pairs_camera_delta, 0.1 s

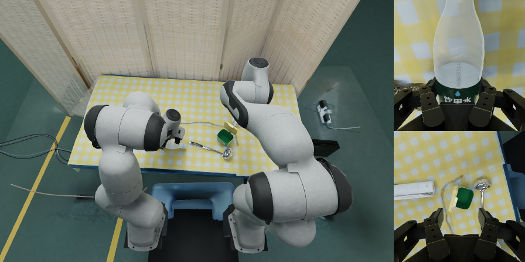R 209 -82 1025, -2 49 87, -39 80 -46, 55. L -195 64 1235, -27 42 87, -20 86 -47, 57. Camera 1145, 3 -49 -87

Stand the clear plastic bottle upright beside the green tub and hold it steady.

R: position x=+0 y=+0 z=+0 grip=+1 | L: position x=+0 y=-21 z=-45 rotation rx=-1.1 ry=+1.9 rz=-1.1 grip=-40
